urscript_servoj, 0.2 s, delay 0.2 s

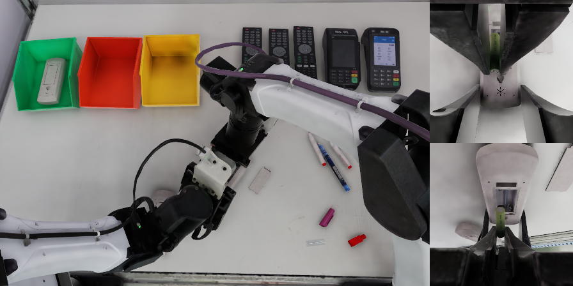R joints 43 121 94 -64 -14 77, 235 17 53, -17 16 -97, -57 -82 -3, 9. L joints -63 88 23 27 -23 -16, 202 33 19, 68 -47 -57, -57 -82 -1, 49. Camera 1 3 703, 42 4 -91, 2 -100 -4
servoj([0.7584, 2.1197, 1.6369, -1.1117, -0.2406, 1.3523]) # right
rq_move(227) # right
servoj([-1.0976, 1.5439, 0.4053, 0.4675, -0.4011, -0.2800]) # left
rq_move(111) # left

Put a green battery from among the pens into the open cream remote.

servoj([0.7660, 2.1651, 1.6330, -1.0927, -0.2123, 1.3666]) # right
rq_move(248) # right
rq_move(165) # left
